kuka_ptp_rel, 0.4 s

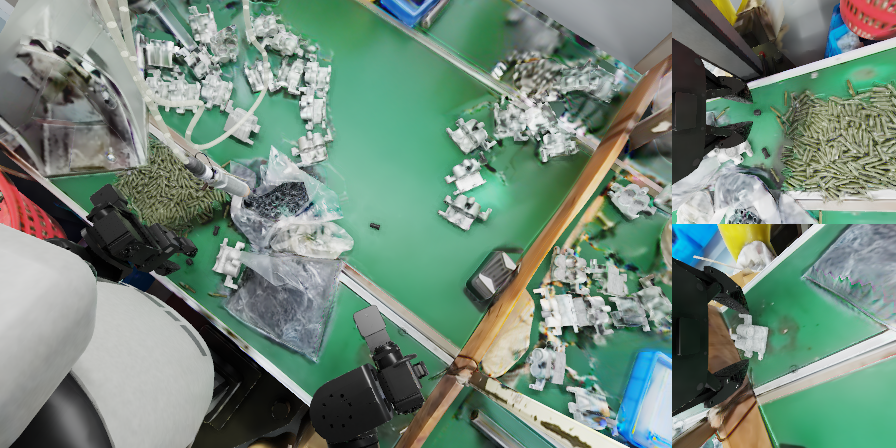R joints 17 -51 31 -127 74 77 98, 178 -373 60, -12 -21 -97, 88 -48 -1, 87. L joints 47 10 -13 -137 92 -5 84, 106 154 43, -2 -10 -100, 98 -21 0, 34. Camera 245 -175 915, 16 12 -98, 61 -80 0

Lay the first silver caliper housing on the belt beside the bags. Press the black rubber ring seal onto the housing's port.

R: PTP_REL {A1 0.47, A2 5.67, A3 -3.89, A4 7.01, A5 -5.84, A6 -0.11, A7 -7.34}
R: GRIP(86.0)
L: PTP_REL {A1 -2.67, A2 4.75, A3 -4.23, A4 3.55, A5 1.27, A6 -6.50, A7 -2.43}
L: GRIP(33.8)
